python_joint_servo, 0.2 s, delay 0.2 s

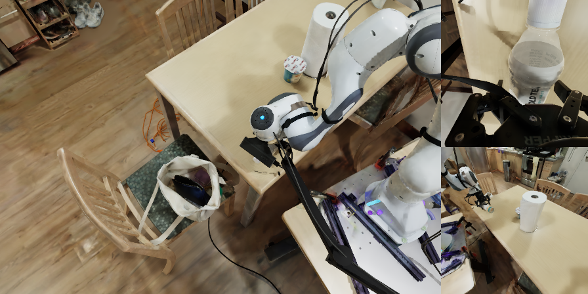R joints -6 29 41 -135 -61 132 154, 391 217 29, 12 -37 -92, 93 37 -2, 88. Camera -8 666 1075, 40 -21 -89, -47 -88 0
arm.servo_j([-0.110, 0.507, 0.718, -2.362, -1.067, 2.304, 2.683])
arm.gripper.move(0.088)

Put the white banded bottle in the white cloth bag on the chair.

arm.servo_j([-0.089, 0.494, 0.692, -2.372, -1.065, 2.351, 2.685])
